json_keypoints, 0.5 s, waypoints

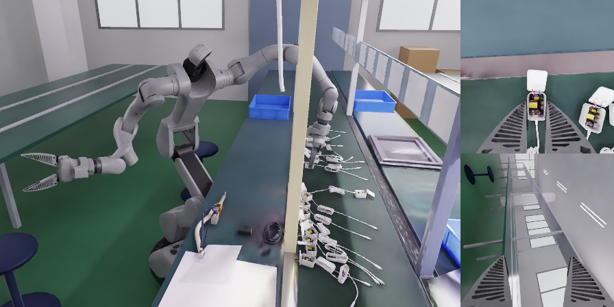R 46 -789 266, 0 -98 18, -13 18 98, 119. L 315 513 37, -12 -10 -99, -63 77 0, 35. Base. Head 32 44. Camera 1406 -886 822, -73 56 -39, 61 79 0
{"right": {"points": [46.1, -671.1, 244.8, 55.4, -801.5, 198.2, 36.7, -777.0, 334.0]}, "left": {"points": [329.2, 525.2, 155.6, 297.1, 534.2, 37.1, 332.0, 491.7, 37.2]}, "base": [0.0, 0.0, 0.000], "head": [0.557, 0.760]}

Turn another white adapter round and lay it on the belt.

{"right": {"points": [46.2, -671.1, 244.8, 55.4, -801.4, 198.1, 36.7, -777.0, 333.9]}, "left": {"points": [329.0, 525.7, 166.8, 299.0, 532.2, 48.2, 329.9, 494.5, 48.4]}, "head": [0.556, 0.759]}
